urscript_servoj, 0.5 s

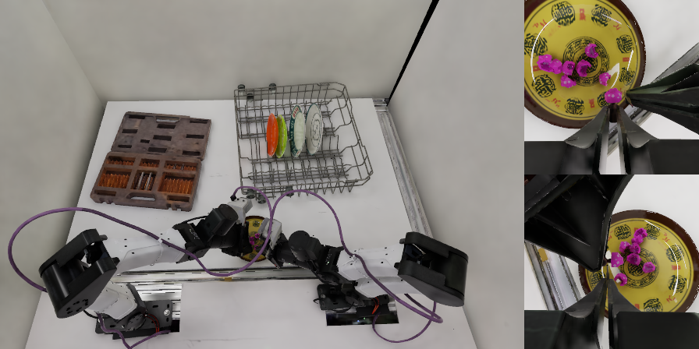R joints 61 65 6 35 1 0, 146 -50 58, 46 79 -41, 87 -50 0, 2. L joints -58 86 39 0 7 -36, 153 -16 62, 26 -63 -73, -50 -73 46, 11. Camera -166 -9 984, 52 -7 -85, -10 -99 2
servoj([1.0584, 1.1406, 0.1035, 0.6077, 0.0096, 0.0079]) # right
rq_move(248) # right
servoj([-1.0171, 1.5007, 0.6775, -0.0027, 0.1169, -0.6221]) # left
rq_move(224) # left

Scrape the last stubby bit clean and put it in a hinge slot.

servoj([1.0605, 1.1599, 0.1007, 0.6371, 0.0077, 0.0013]) # right
rq_move(255) # right
rq_move(255) # left
